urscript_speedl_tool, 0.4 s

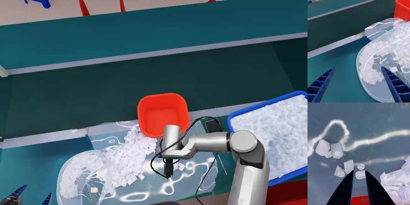R 68 1075 212, 0 100 0, -100 0 4, 24. L -465 908 36, 18 57 80, 97 4 -25, 102. Camera 1115, 0 90 43, 100 0 0

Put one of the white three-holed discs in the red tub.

speedl(in_tool([0.000, -0.001, 0.002, 0.02, 0.01, 0.02]), a=5) # right
rq_move(196) # right
speedl(in_tool([0.000, 0.000, 0.000, 0.00, 0.00, 0.00]), a=5) # left
rq_move(0) # left
